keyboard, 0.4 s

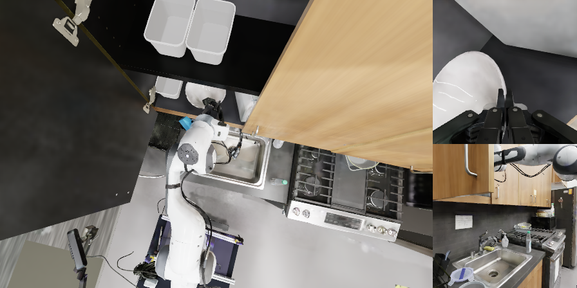R 10 732 316, 27 62 74, 53 54 -65, 5. Camera 1379, 0 98 18, 100 0 0

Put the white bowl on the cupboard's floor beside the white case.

> d1 f1 x4
